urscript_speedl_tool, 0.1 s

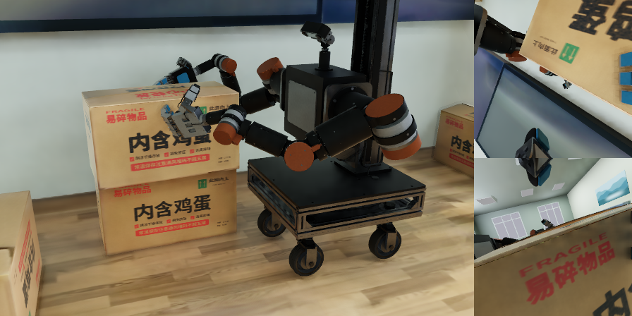R -258 393 2177, 42 -10 -90, 51 -80 32, 142, tips -101 -34 150, -170 -208 120, -142 -229 116, -112 -246 116. L -177 404 1774, 33 -37 87, -47 73 49, 141, tips -104 36 147, -155 201 129, -123 216 130, -94 233 128. Camera 1111, 0 34 94, 100 0 0

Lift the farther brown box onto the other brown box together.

speedl(in_tool([0.013, -0.017, 0.000, 0.00, 0.00, 0.00]), a=5) # right
rq_move(0) # right
set_thumb([0.000, 0.000, 0.000]) # right
set_index([0.015, 0.019, 0.017]) # right
set_middle([0.007, 0.009, 0.009]) # right
set_ring([0.006, 0.009, 0.008]) # right
speedl(in_tool([0.007, 0.015, -0.010, 0.00, 0.00, 0.00]), a=5) # left
rq_move(1) # left
set_thumb([0.000, 0.000, 0.000]) # left
set_index([0.006, -0.009, 0.006]) # left
set_middle([0.000, 0.000, 0.000]) # left
set_ring([0.000, 0.000, 0.000]) # left
